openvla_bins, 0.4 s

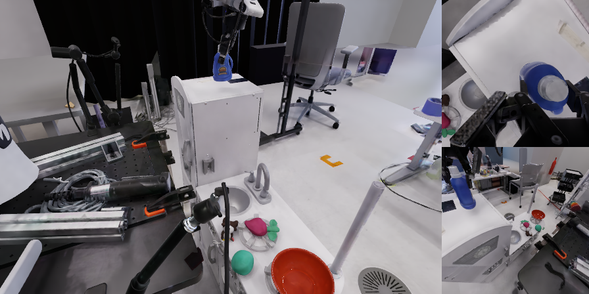R 7 -320 856, -30 72 62, 23 -58 78, 47. Camera 701, 0 -83 -55

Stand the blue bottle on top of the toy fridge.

126 137 140 128 124 127 18
